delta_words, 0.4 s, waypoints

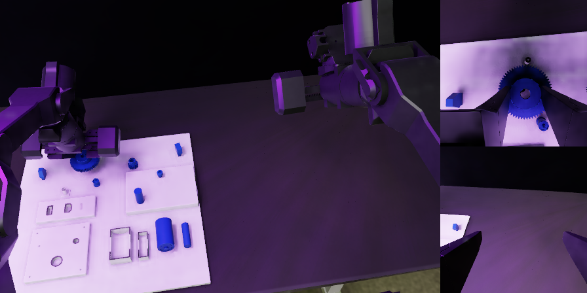R 159 425 514, -18 63 76, 97 1 22, 85. L -303 646 555, -7 93 37, 100 5 8, 28. Camera 706, 0 75 67, 100 0 0

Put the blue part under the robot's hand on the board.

R right 0 L left 2 tipaway 2 ccw 4 tipright 2 close 10
